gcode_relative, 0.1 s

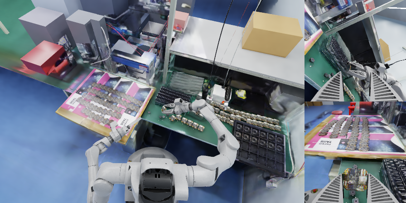R 595 -76 140, 24 77 -59, 95 -30 -1, 55. L 453 133 205, 68 -73 -5, -27 -31 91, 61. Camera -145 30 1332, 57 0 -82, 3 -100 2

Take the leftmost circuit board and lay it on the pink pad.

T1 G91 G1 X-0.9 Y3.1 Z4.8 A4.0 B-1.3 C0.0 S44.9
T2 G91 G1 X10.4 Y-11.4 Z-2.3 A-4.0 B0.8 C-2.7 S61.9
